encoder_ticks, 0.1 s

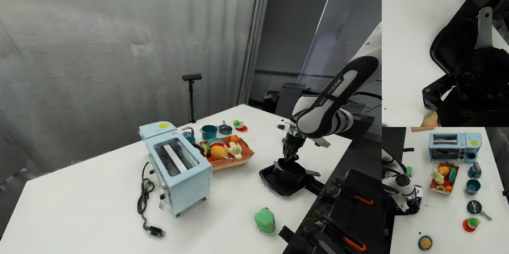R joints -26 26 8 -146 -1 169 -56, 395 -117 69, -6 7 -100, -61 79 9, 4. Camera 284 561 587, 70 -50 -51, -59 -81 -2
1748,2347,2134,383,2041,3968,1406,4

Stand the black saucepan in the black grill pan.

1748,2347,2134,383,2041,3968,1406,29
